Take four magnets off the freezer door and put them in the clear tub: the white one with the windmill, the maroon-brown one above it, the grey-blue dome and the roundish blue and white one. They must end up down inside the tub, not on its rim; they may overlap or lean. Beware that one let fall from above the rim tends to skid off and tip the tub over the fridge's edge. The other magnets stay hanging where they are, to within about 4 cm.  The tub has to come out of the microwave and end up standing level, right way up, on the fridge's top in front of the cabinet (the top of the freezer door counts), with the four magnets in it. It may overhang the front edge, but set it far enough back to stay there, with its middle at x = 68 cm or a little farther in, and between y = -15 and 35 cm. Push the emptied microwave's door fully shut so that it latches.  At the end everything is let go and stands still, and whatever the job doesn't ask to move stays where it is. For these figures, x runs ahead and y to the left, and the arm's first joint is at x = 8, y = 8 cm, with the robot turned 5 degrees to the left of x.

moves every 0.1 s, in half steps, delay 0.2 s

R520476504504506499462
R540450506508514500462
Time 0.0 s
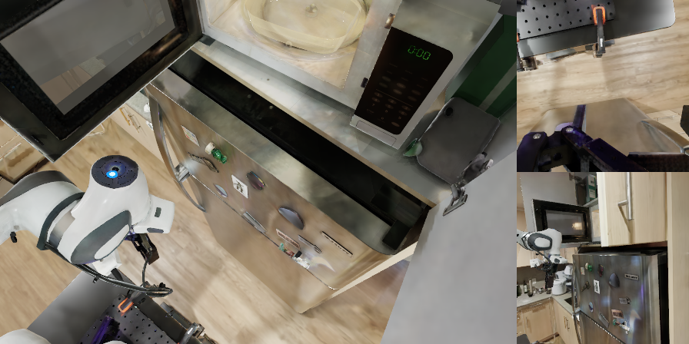C563 R426703301481598490434494575088e381608205

R573408513515526497465
R599372514519534496474
R612350512521540496484
R616340511521542496494
R614340513521544496500
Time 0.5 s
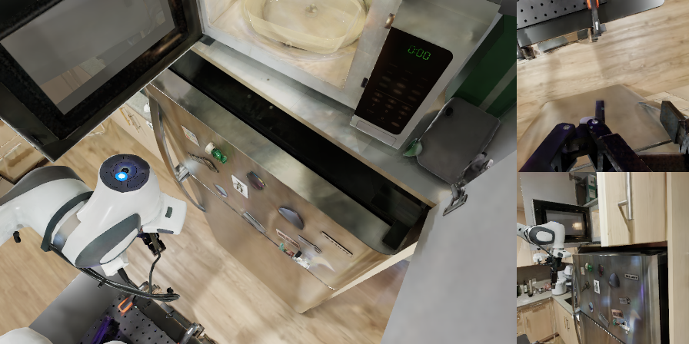C563 R436692303481598500443489581053e381608205

R613342517521544498500
R611346526521544498500
R611350539520544500500
R609354555520544502500
R611358565522544504500
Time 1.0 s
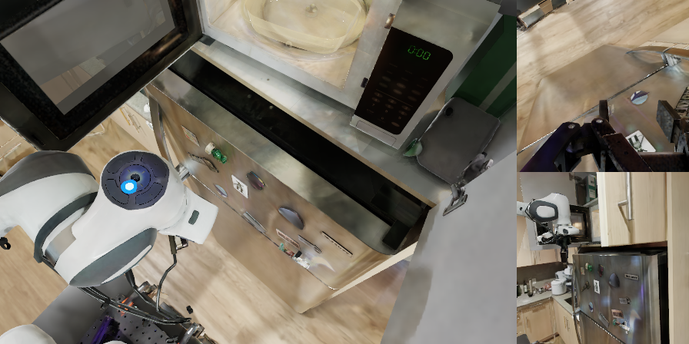C563 R458664306489597521465477591051e381608206

R610362579522544504500
R613364588522544502500
R614366603524546501500
R614368615524546501500
R611374626524546501500
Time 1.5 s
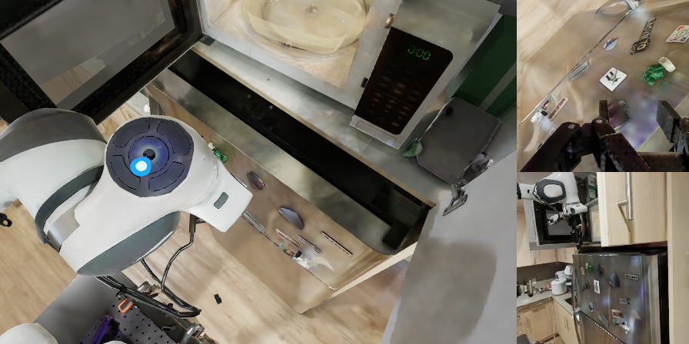C563 R477639316498593537489463592051e389605215

R608378634525544499500
R605384646525544499500
R600388651527544499500
R596394650525542499500
R593400645523540498500
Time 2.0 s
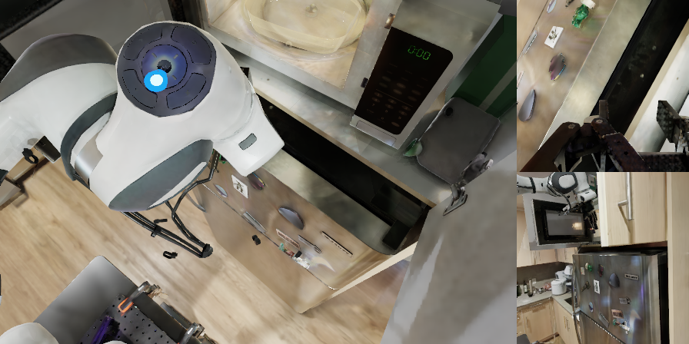C563 R495618337512586550513449585051e402603229

R585412627519536498500
R575422613517530497500
R560438588515524497500
R547448569511520498500
R532462543509514498500
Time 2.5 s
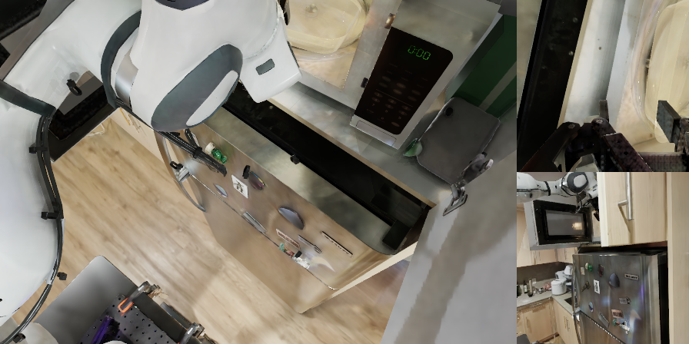C563 R508604360524579556530439574051e416607245

R519472526504508499500
R510480512502506498500
R505484505
R502488502
R500490502
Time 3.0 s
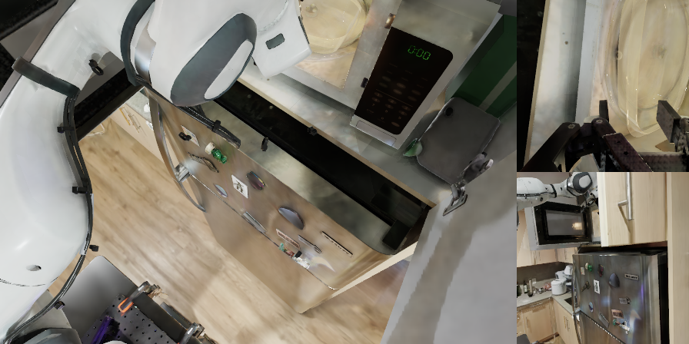C563 R513599366528577558533436569051e422610253

R498494502
hold
hold
hold
hold
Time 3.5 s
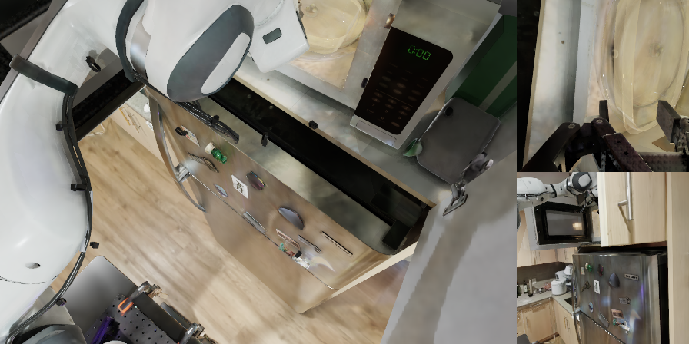C563 R513598367529576558534436569051e423611254

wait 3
R503514515
R507530534
R513550556500502500500
R522562574
R526562575
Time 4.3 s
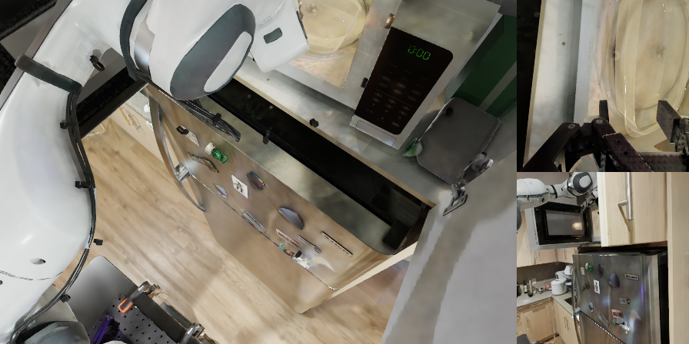C563 R513600368528577557534437569051e424612255

R529558567
R525540548505504497500
R522526533505504497500
R514508519
R508498510
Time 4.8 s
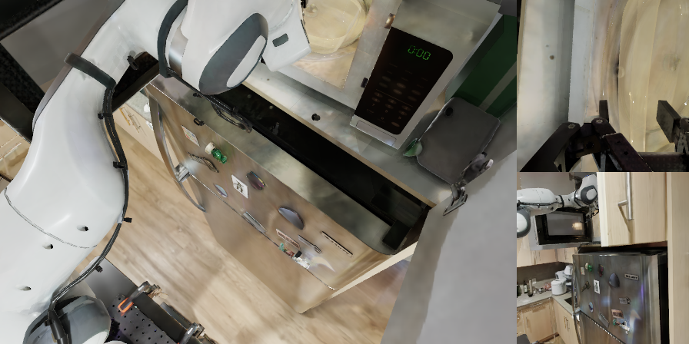C563 R516613379528578556536438570051e427615260

R507492507
R505492505
R505492505
R505494505
R505496505
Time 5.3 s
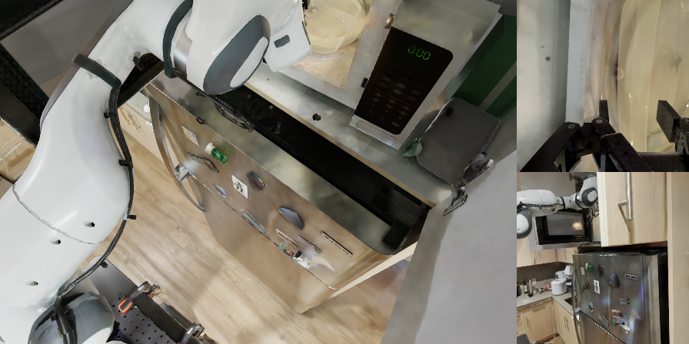C563 R517614381529578556536437569051e427616261

R504500503
hold
hold
hold
hold
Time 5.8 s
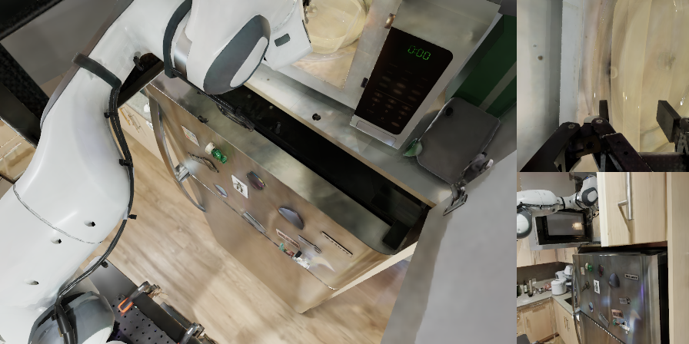C563 R517612382530577557536436568051e427616261

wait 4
R498498498
R498498498
R496498497500500500460
R496498497500500500460
R498498498500500500460
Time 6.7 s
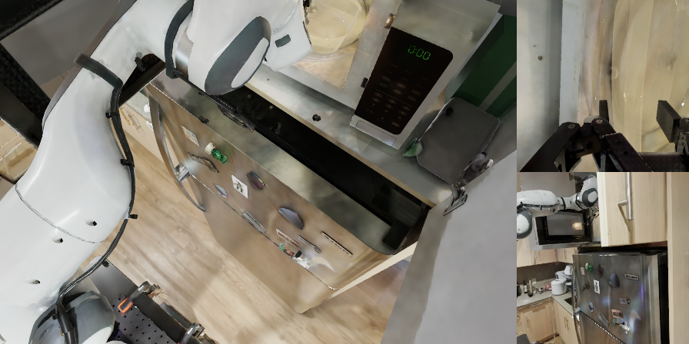C563 R518613382530577557536436568051e427616261

R499498496500500500462
R499500496500500500472
R498500498500500500481
R496500499500498500486
R498498500500498500486
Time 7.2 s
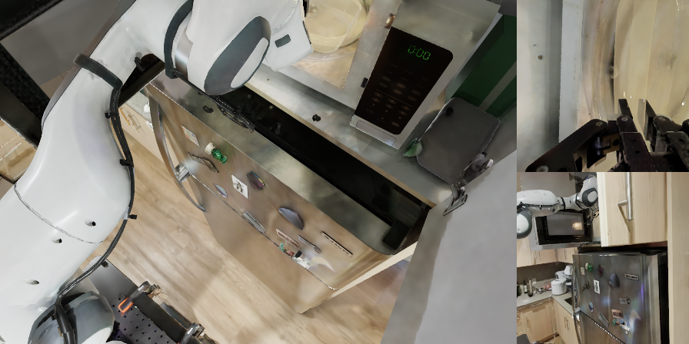C563 R518613381530577557536436568015e427616261

R498498500500498500486
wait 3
R489484484
R478466465500500500490
R456468436500504500490
R437478408498506502490
R416494379498510502490
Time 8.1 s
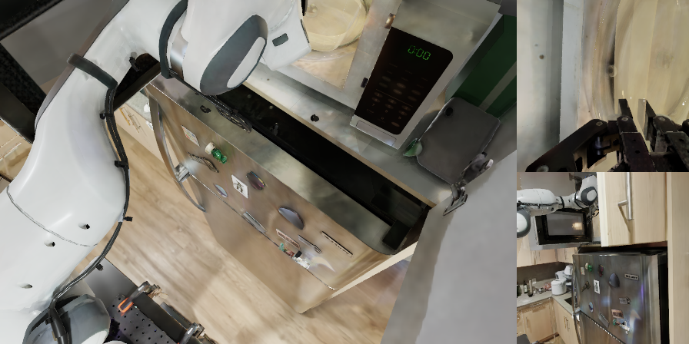C563 R516610380531576557535435567015e425614259

R402504360498514502490
R390514345500516502490
R382518337500518502490
R380522335500518502490
R380522335500518500490
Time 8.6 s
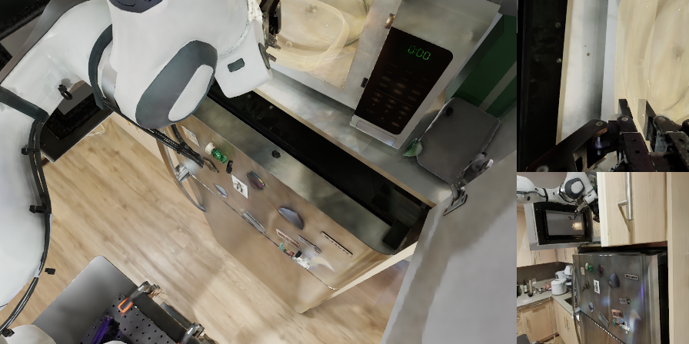C563 R503606360533577555539436566015e409605240

R395546344500518500490
R407570355500520500490
R446616391498520500490
R481650425496518499490
R510662461496516499490
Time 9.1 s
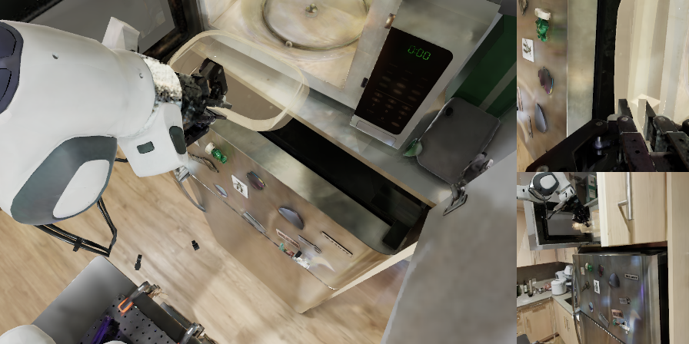C563 R485610334536578551546437563015e388604215

R528660483496516499490
R539626508498514500490
R544594525498510498490
R542552533501508496490
R541526539501506496490
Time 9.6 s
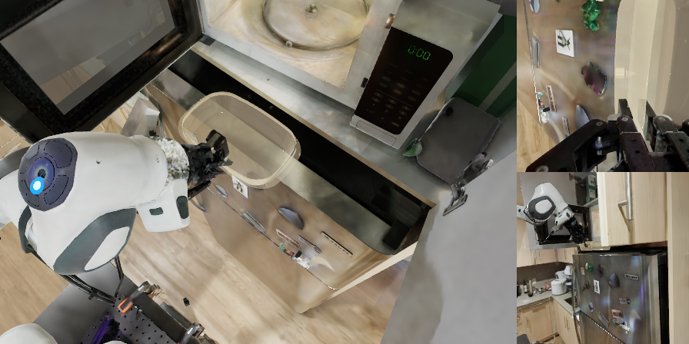C563 R484642324538580546552440561015e379608207

R532504533
R525496526
R521490518
R521488517
R521488517
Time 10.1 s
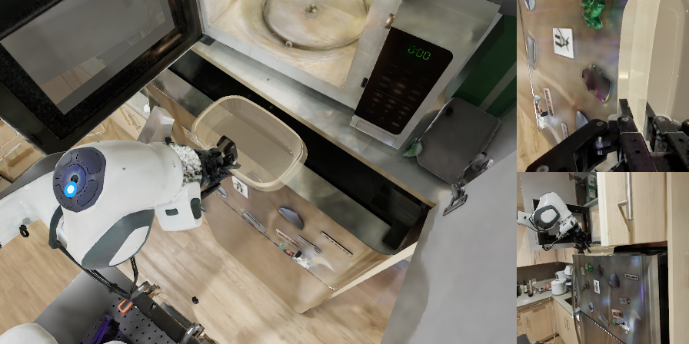C563 R487649327539580546552439560014e381607210

R519488516
R515488515
R510488510
R505490505
R500494500
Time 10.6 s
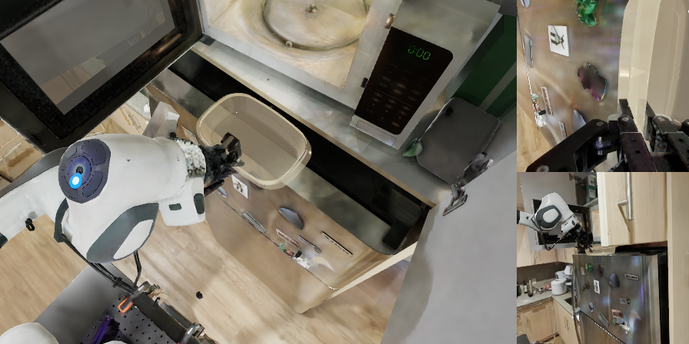C563 R489648329541580545553440559014e382606212

R496496497
R495500497
R495502495
R495502495
R495502495
R495502495
R495502495
R495502495
R495502495
R495502495500500500540
R495502495500500502540
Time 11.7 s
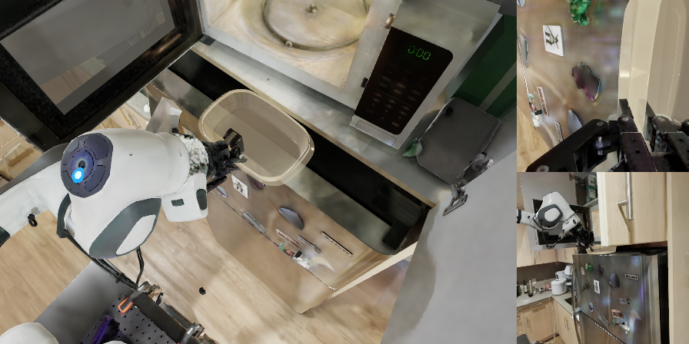C563 R490647330541579545553439559014e383606213

R495504495498500502540
R496504497498500502540
R487480485495492497534
R475456474491484492525
R465452460488470479516
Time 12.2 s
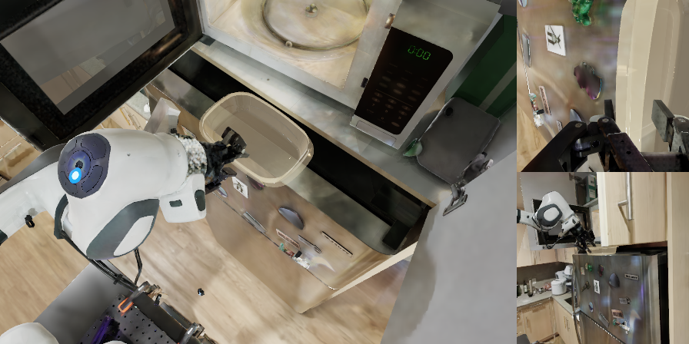C563 R489647329541580545553440559047e382606212

R459452451486458469507
R465486450488452461500
R469522451488448457500
R478550459491446453500
R482562468491446451500
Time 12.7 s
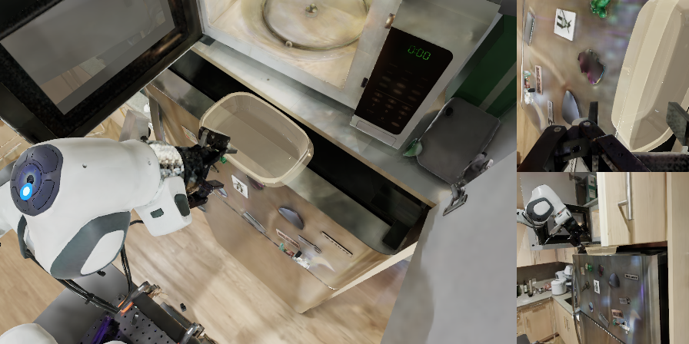C563 R484640322544577546532439572067e377610204

R487568475492446449500
R489570482494444450500
R494572489494444450500
R499574494496444450500
R505576503496444450500
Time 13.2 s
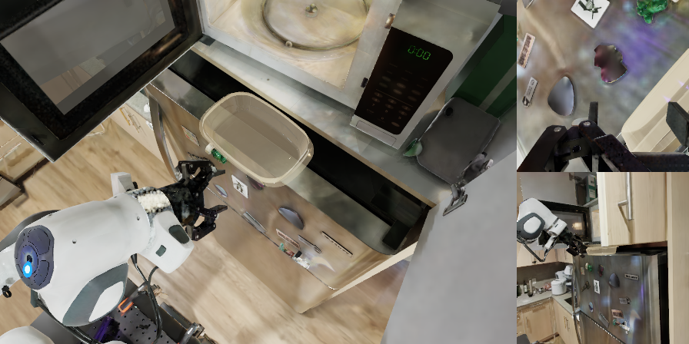C563 R482652316549567555490441580067e374615192

R512578511494444450500
R525574526489446451500
R539570538488450451500
R552558553485458452500
R561548559482464456500
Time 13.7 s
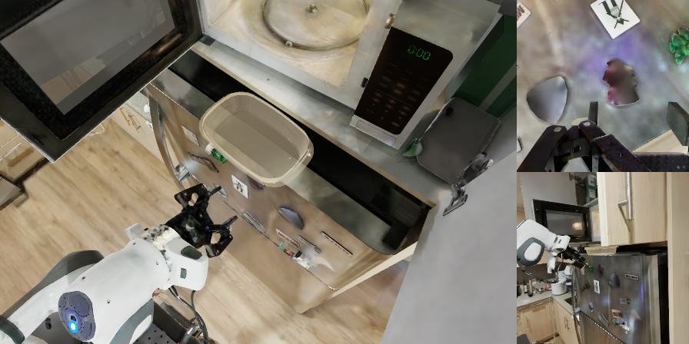C563 R483667316547556569448454572067e384617185

R560534555483474464500
R562518549484482470500
R552504535490490478500
R544494525493494482500
R534492515496496487500
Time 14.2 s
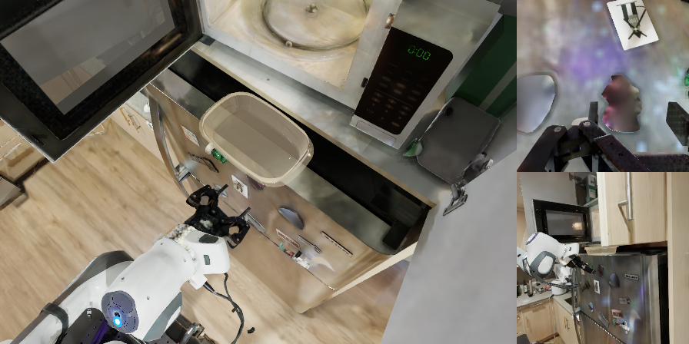C563 R488676323543553573428471563067e400612191

R529490510498498489500
R527490507500498490500
R527490507500498492500
R523494507499498494500
R515496507
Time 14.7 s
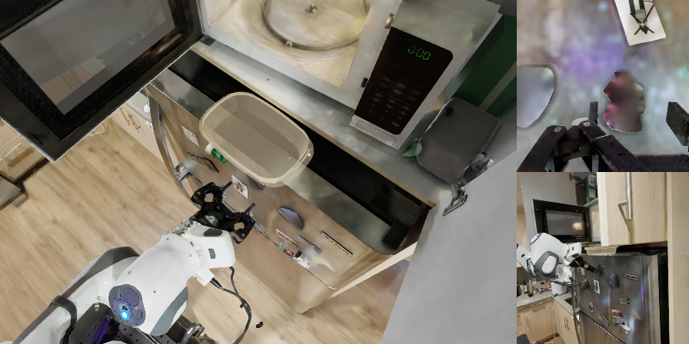C563 R490676324544552573426475562067e402610195

R507498506
hold
hold
hold
hold
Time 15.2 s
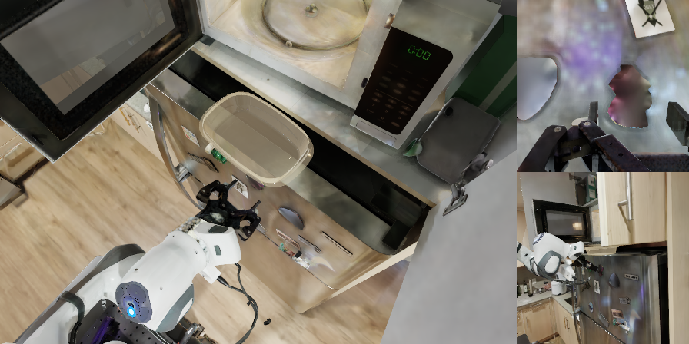C563 R493675326545552573425478562067e405609197

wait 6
R501518515
R504538529
R509554547
R515568556
R521558555
R529544549
R527524536498506500500
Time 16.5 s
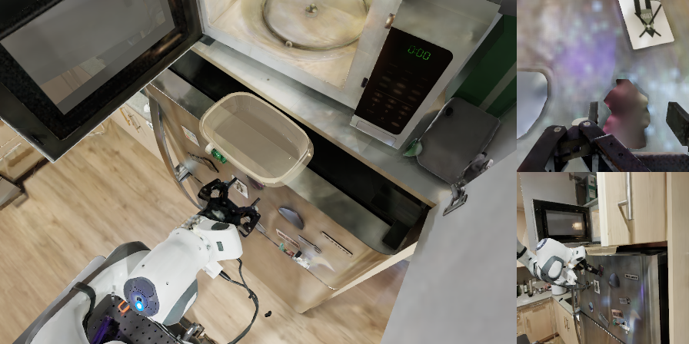C563 R493681330543551574424477560067e409608203

R524510523500506500500
R518504514500506500500
R513502509
R511500508
R509500508502506502500
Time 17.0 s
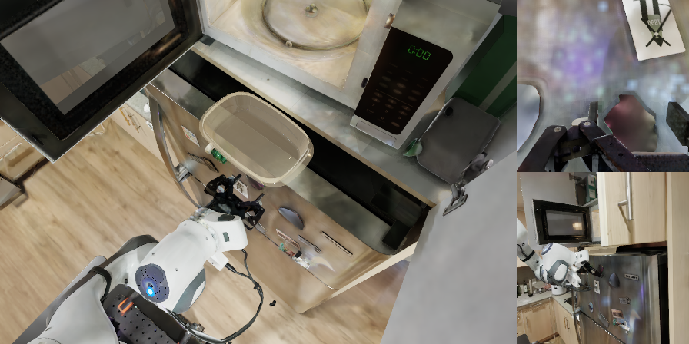C563 R495685334544552574423479561067e413606212

R507502507
R503502507
R501502504
hold
hold
